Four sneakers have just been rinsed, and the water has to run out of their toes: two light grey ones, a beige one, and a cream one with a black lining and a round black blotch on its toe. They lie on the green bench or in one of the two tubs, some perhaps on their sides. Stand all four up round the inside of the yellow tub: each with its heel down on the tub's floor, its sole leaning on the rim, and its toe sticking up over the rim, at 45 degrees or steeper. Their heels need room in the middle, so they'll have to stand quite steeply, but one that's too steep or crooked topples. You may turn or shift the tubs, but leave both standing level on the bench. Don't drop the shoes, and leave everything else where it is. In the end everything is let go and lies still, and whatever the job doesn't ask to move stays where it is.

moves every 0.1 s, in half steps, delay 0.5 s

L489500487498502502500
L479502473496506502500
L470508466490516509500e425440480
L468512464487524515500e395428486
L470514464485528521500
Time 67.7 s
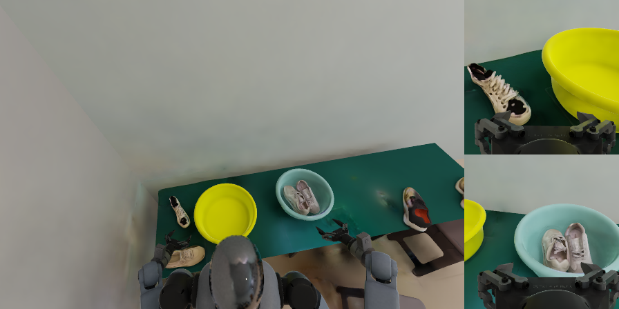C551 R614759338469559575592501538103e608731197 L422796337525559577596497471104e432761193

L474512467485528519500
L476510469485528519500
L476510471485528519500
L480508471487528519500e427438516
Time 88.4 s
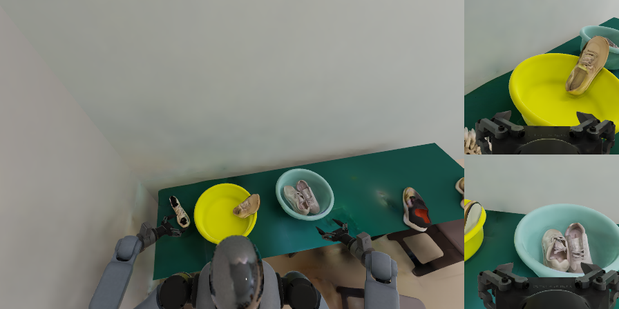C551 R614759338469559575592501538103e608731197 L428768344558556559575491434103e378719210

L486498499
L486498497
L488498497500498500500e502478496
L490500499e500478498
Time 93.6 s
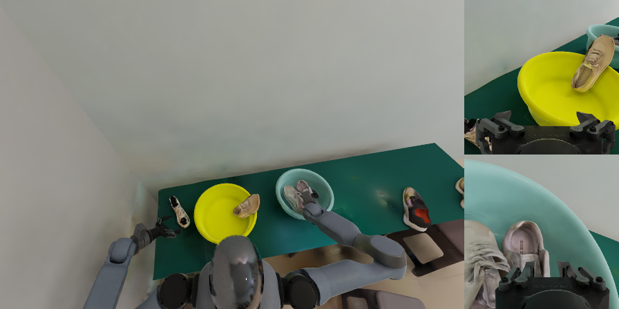C551 R624797404531560574585447508035e637700283 L421767342555558560577491437103e379712207

R505510510
R502508508
R502506508
R502506508
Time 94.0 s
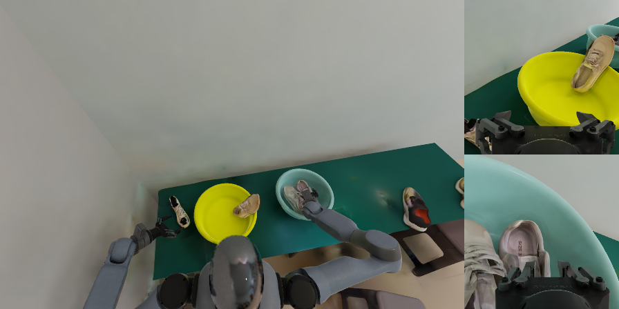C551 R626800408531560574584447508035e636700288 L421767342555558560577491437103e379712207

R502506508
R502508508
R500504504
hold
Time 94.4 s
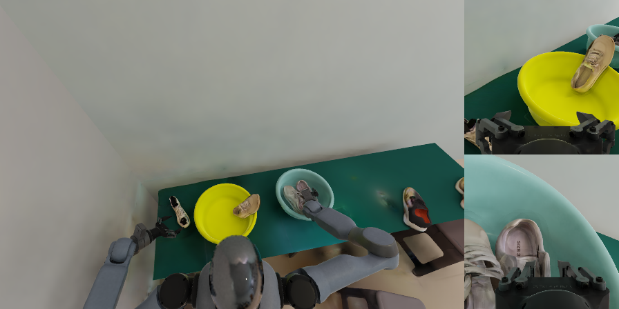C551 R627802410531560573584447508035e635700291 L421767342555558560577491437103e379712207

hold
hold
R500500500500500500465
R500500500500500500465
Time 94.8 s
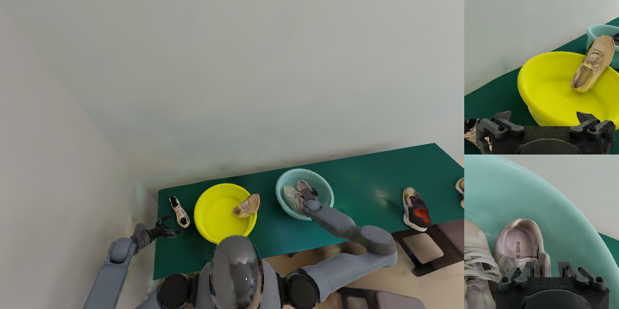C551 R628803411531560573584447508035e634701292 L421767342555558560577491437103e379712207

R500500500500500500477
R500500500500500500491
R500500500500500500491
R500500500500500500491
hold
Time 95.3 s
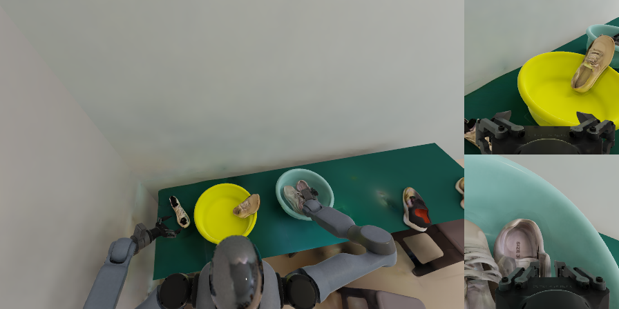C551 R628803411531560573584447508017e634701292 L421767342555558560577491437103e379712207

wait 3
R500492502502498500491e502498494
R498470508506492500491e509498477
R497438516514486499491e516496457
R497408522522482497491e519496439
R489388523528478496491e520500427
R481380513528474495491e520508417
R476376503530472492491e515516411
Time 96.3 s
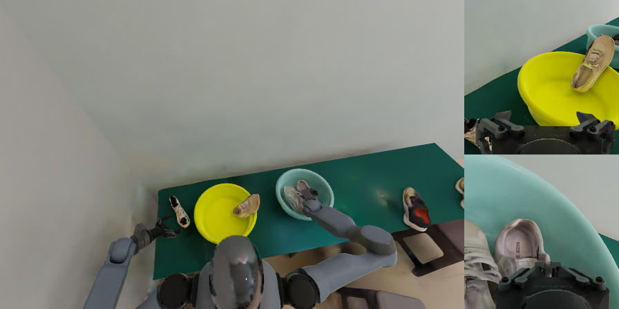C551 R628802411530560574584447509010e635701291 L421767342555558560577491437103e379712207

R472378496530474490491e511522411
R467388488525476489491e506530418
R465398484523476489491e502532426
R469418482521480489491e499530438
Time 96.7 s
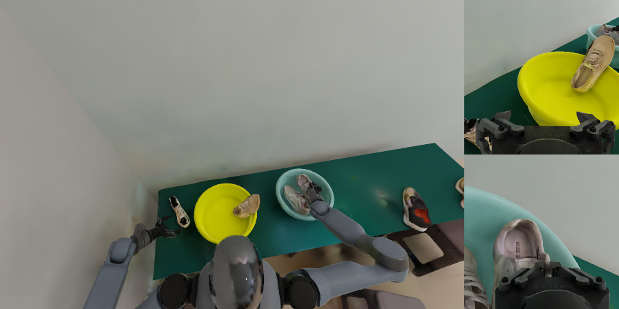C551 R626784415519547586581442514010e638701278 L421767342555558560577491437103e379712207

R479444483516488491491e498528454
R484458493510492495491e499518474
R490474499506496498491e499508490
R498486500
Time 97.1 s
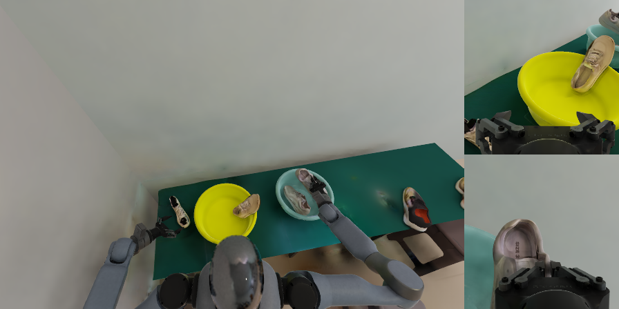C551 R620762413504529596572433517010e640705262 L421767342555558560577491437103e379712207

R498490502
R500492502
R500490502
R500490502
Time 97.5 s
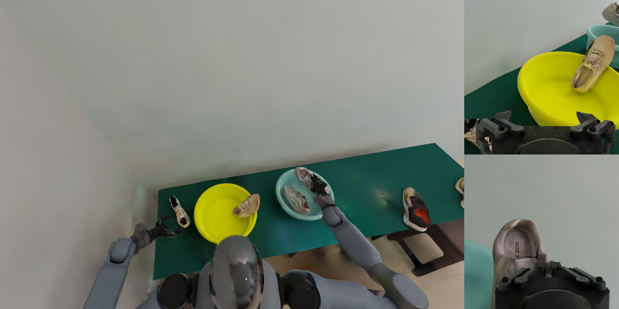C551 R616753410497522598567428518009e640710253 L421767342555558560577491437103e379712207

R500492502
R500494502
R500496500
hold
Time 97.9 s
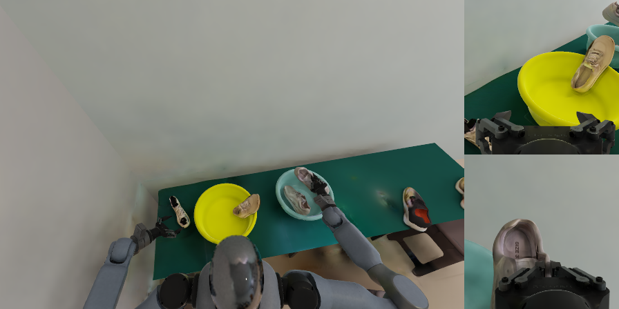C551 R616753410497521598566427518009e640710253 L421767342555558560577491437103e379712207

hold
hold
hold
R492496504500498498492e500496506
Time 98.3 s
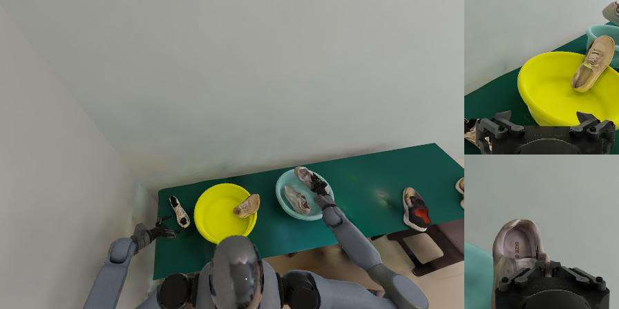C551 R616752410497520598566427517009e640710253 L421767342555558560577491437103e379712207

R469486518502490492492e501488522
R432476532505478482492e502474544
R398466544506466472492e501464564
R366466549508458462492e498456582
R334470547510450455492e491448599
R306476536509442451492e480440611
R285490524511436447492e469440622
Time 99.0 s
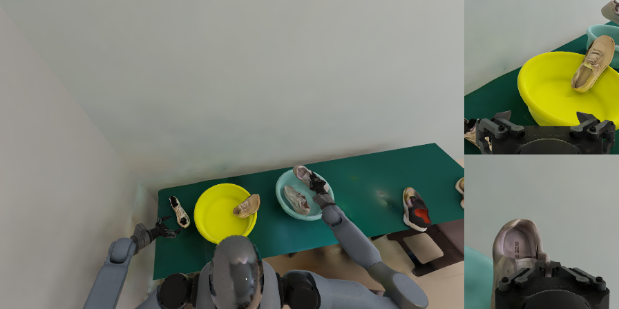C551 R611749413493519598562424519009e640708256 L421767342555558560577491437103e379712207

R270510504513430443492e453442629
R265536481511428439492e439444633
R269558458511426437492e423448632
R282572440513424439492e409456627
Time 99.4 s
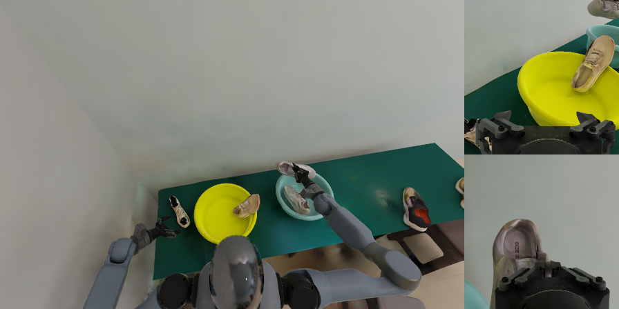C551 R580742421465518592529409529009e638699274 L421767342555558560577491437103e379712207

R304586428515426441492e396464620
R330596421517430441492e388472608
R351596418519434443492e383480596
R374590423519438449492e382486582
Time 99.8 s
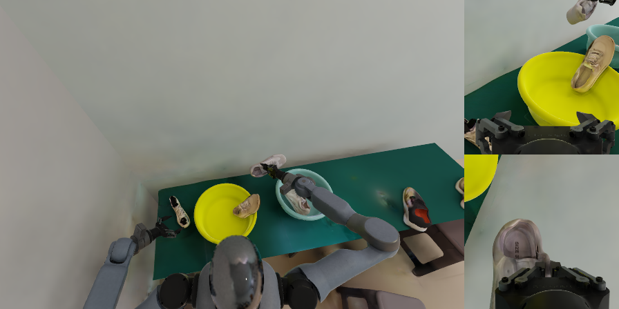C551 R531745419433533566473406520009e628687300 L421767342555558560577491437103e379712207

R394582430520444455492e386492568
R415572440518452461492e395498554
R431560452516458467492e406502541
R446548465517466473492e422504530
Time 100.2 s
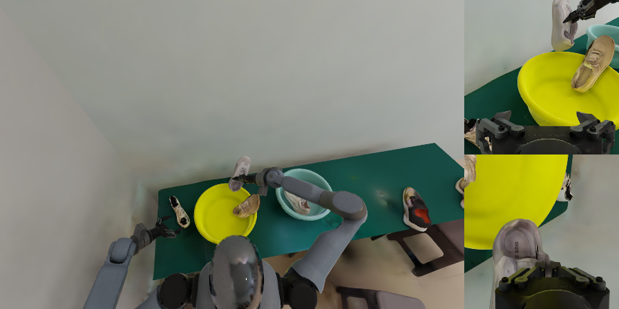C551 R491763402427560531433428482009e607680323 L421767342555558560577491437103e379712207

R461534478513478481492e443504521
R477520489505488490492e467504512
R494510500e486504505
R500504508
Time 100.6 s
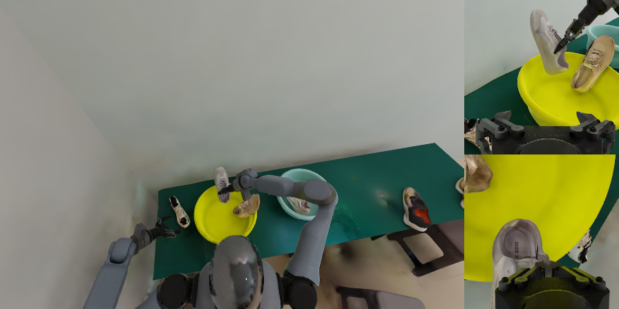C551 R470779387440579513429456445009e585677336 L421767342555558560577491437103e379712207

R500502506
R500502506
R500502506
R500502504
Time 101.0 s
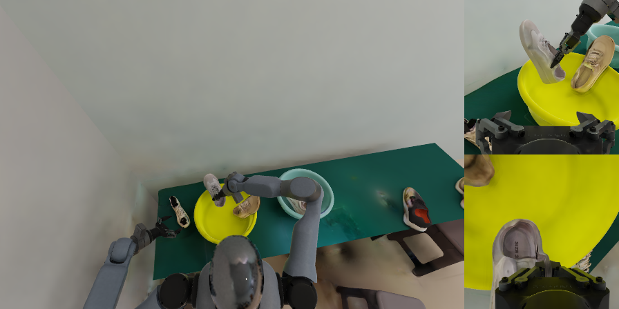C551 R463784381448585510435468431009e574678340 L421767342555558560577491437103e379712207

hold
hold
hold
R500518500502504502492
R498534500502506504492
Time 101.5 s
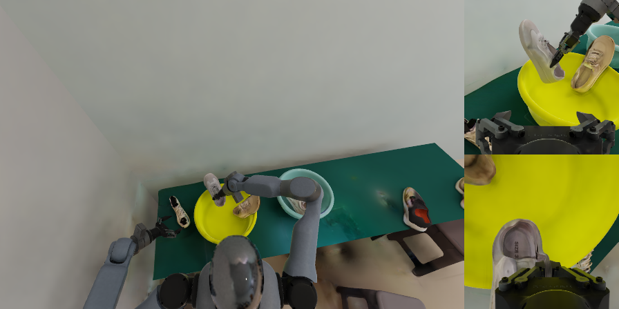C551 R463784382449585510434469431009e574678340 L421767342555558560577491437103e379712207

R502552492
R504554496
R502546498
R500536498
R500518502e508528506
R500516502e510528503
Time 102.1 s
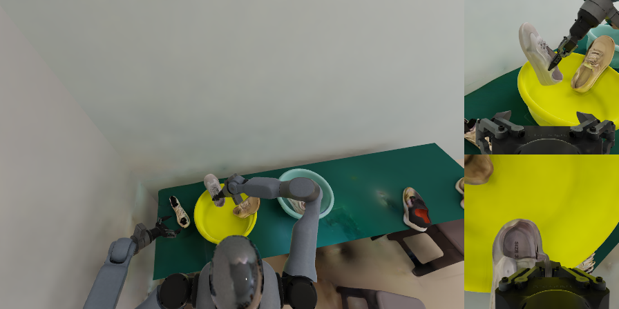C551 R462789383447584513433468433009e574681341 L421767342555558560577491437103e379712207

R498516502
R502516502
R502514502
R502512502
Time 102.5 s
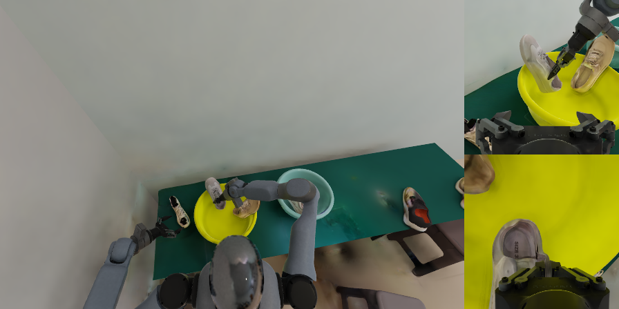C551 R463798382448584512433468433009e573686343 L421767342555558560577491437103e379712207

R500508502
R498506500e508520502
R498508500e510522501
R500508500
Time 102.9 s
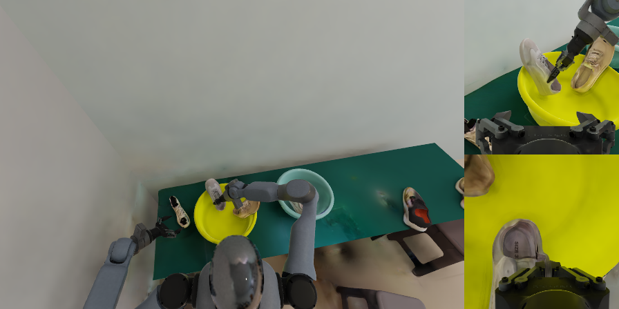C551 R463801382447584512433468433009e574690344 L421767342555558560577491437103e379712207

R504506502
R502502504
R502500504
R504500504
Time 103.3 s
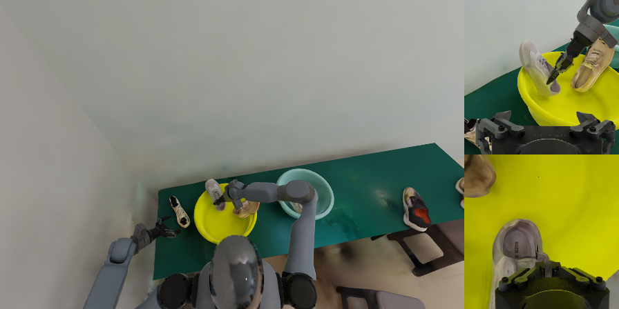C551 R462803382447584512433468433009e574692344 L421767342555558560577491437103e379712207

R504500504
R504500504
hold
R502500502500502500518
R500500500500502500518
R500502498500500500514
R500502496
R500502496
R500502496
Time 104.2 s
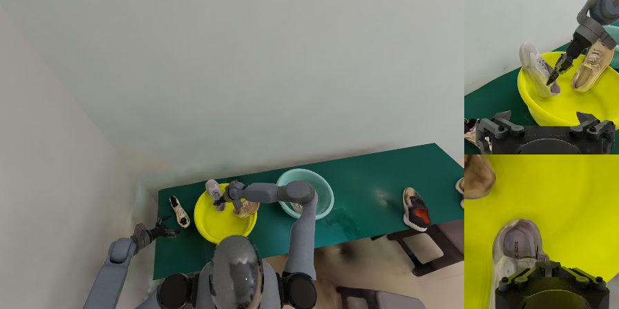C551 R463804382447584513433468433010e574694344 L421767342555558560577491437103e379712207

hold
hold
hold
hold
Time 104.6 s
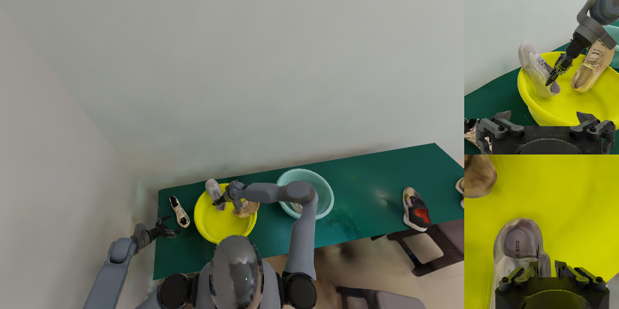C551 R463803383447584513433468433025e575694344 L421767342555558560577491437103e379712207

hold
R504488506502496500500e502488498
R519456521508488500500e507458490
R542414540514480495500e515416477
R565378551518476491500e520386463
R583356548519474487500e523370447
R600348539517476485500e524368431
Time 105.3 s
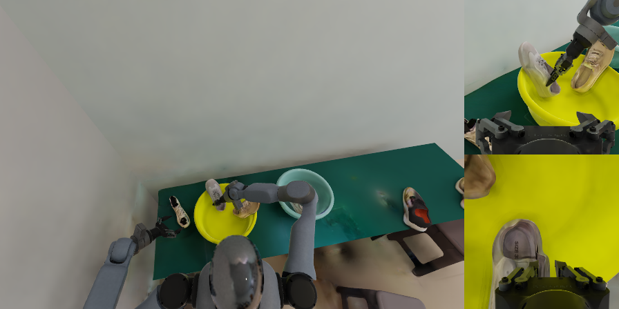C551 R463804382447584513433468433025e575692344 L421767342555558560577491437103e379712207

R605350524513480483500e524378421
R603364512509486481500e520396421
R582390504507492486500e514422433
R552432503506498492500e510454455
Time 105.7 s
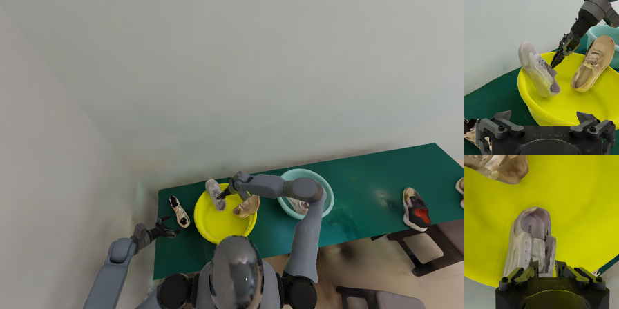C551 R472786388449585511444477421025e578677338 L421767342555558560577491437103e379712207

R522472503e505482482
R506496498
hold
hold
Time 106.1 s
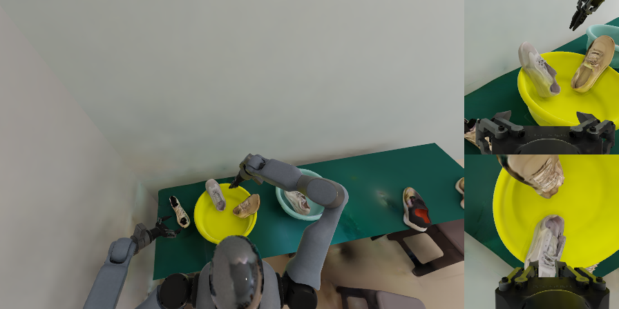C551 R493758391457590511454488412025e582655325 L421767342555558560577491437103e379712207

hold
R515502511498502500500e504504502
R552516537494510502500e515518509
R608540572488522507500e531538516
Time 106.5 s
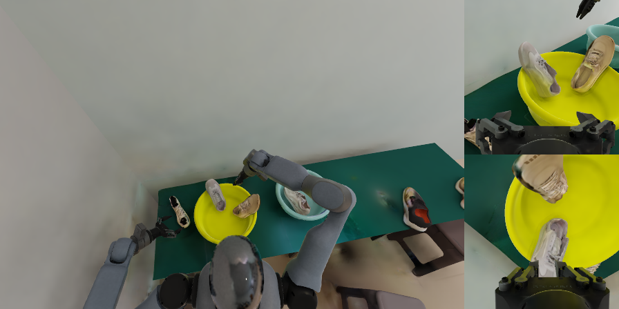C551 R497752391459590512454491412025e583650320 L421767342555558560577491437103e379712207

R667568591482532507500e543556522
R721590590478540503500e551570523
R762606568476542501500e557578519
R790614534474542497500e559582513
R798614496474540491500e556580507
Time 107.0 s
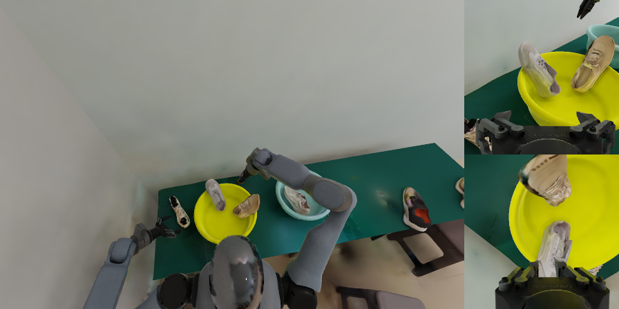C551 R504754395458590510451487414025e586653321 L421767342555558560577491437103e379712207

R777600465477536489500e550572499
R737578443479530489500e542560496
R683552442481522489500e532548494
R610528464490512493500e518530497
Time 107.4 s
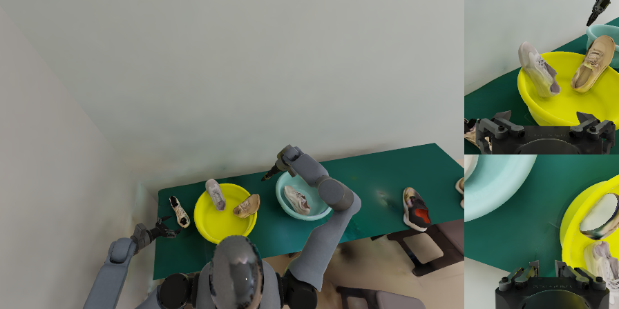C551 R550773408458591505431472433025e596666325 L421767342555558560577491437103e379712207

R542508490498506498500e506510500
R508500502
hold
hold
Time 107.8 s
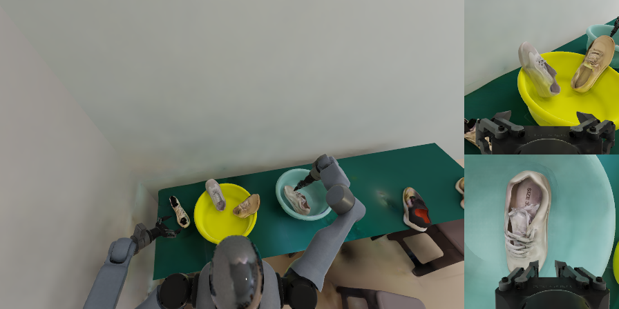C551 R602792399464593498416467457025e606680325 L421767342555558560577491437103e379712207

hold
hold
R496508498496498498540
R494516494490496497540
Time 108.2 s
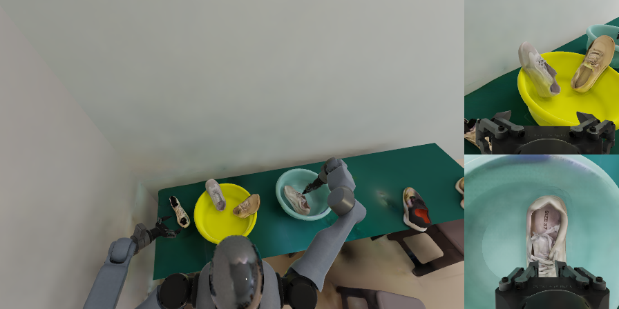C551 R612794396466594497414467461025e608683324 L421767342555558560577491437103e379712207

R494522494488496497540
R496522496488498497540
R498520496488498497536e464530534
R498520496488498497523e462532534
R502520496488496495509
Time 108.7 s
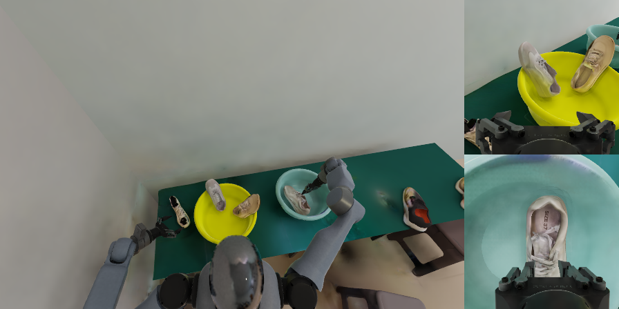C551 R611795396466594494414467461045e606684326 L421767342555558560577491437103e379712207

R500522496490498497500
R494530496494500498500
R492540492
R485544491
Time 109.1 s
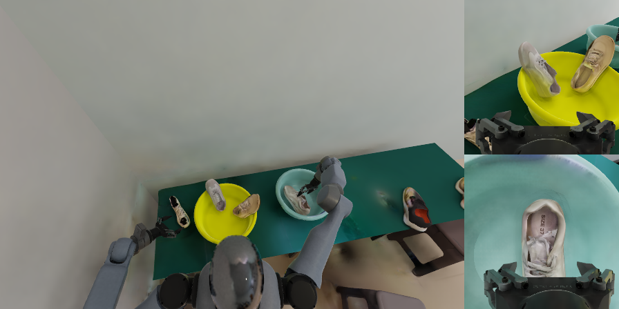C551 R609799394467593485415464463097e601690332 L421767342555558560577491437103e379712207

R481542489
R487528491e488502507
R490522493e486500509
R498522492
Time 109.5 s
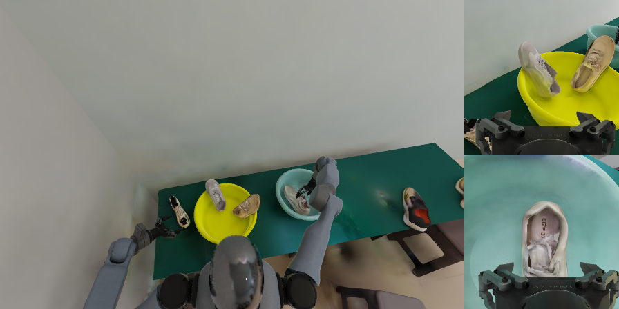C551 R608805393469593479414463464102e596697336 L421767342555558560577491437103e379712207

R493524490
R492520494
R492514496
R494512496
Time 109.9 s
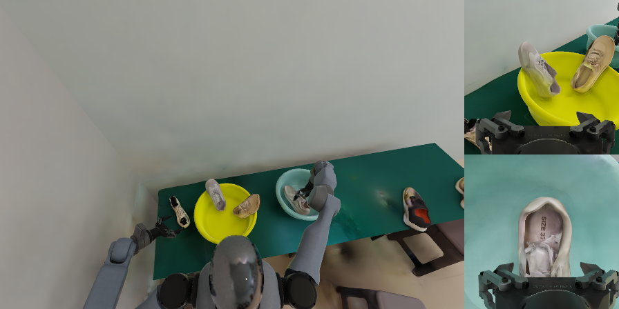C551 R605812392468593479414463464102e596699336 L421767342555558560577491437103e379712207

R494510498
R494510496
R494510498e486498507
R494510498e486498507
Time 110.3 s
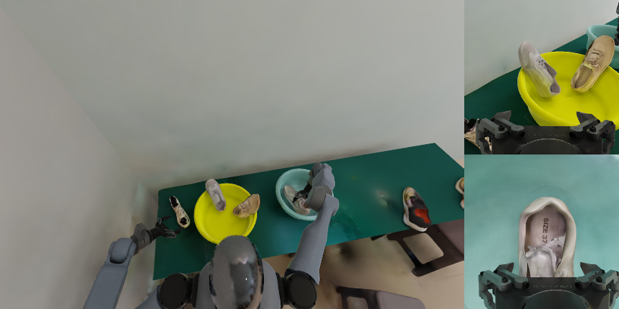C551 R605816391469593479414463464102e595700337 L421767342555558560577491437103e379712207

R500508494
R500504496
hold
hold
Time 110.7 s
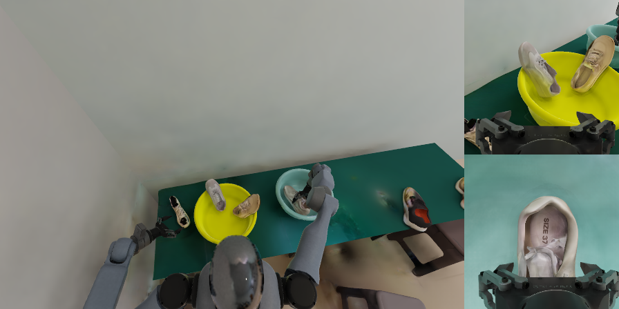C551 R604817390468593479414463464102e595701337 L421767342555558560577491437103e379712207

hold
R500500500500500498460
R500500502500500498460
R498498502500500500460
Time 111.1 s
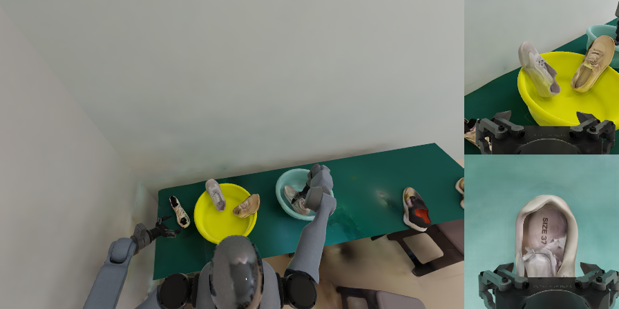C551 R603819390469593479414463464102e593701338 L421767342555558560577491437103e379712207

R500500502502498500460
R500500502502498500460
R500500500500500500460
hold
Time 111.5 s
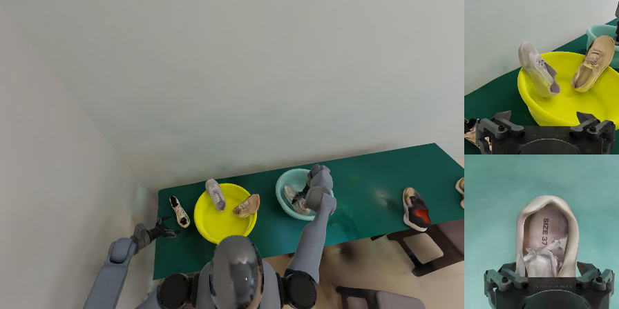C551 R604819390469593479414463464087e593701338 L421767342555558560577491437103e379712207

hold
hold
hold
R502490502e504492498
